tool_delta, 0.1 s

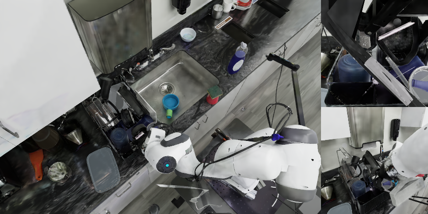R -98 1072 405, -35 73 59, 84 -4 55, 64. Camera 1354, 0 89 46, 100 0 0

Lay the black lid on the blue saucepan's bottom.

R502503498499501500459
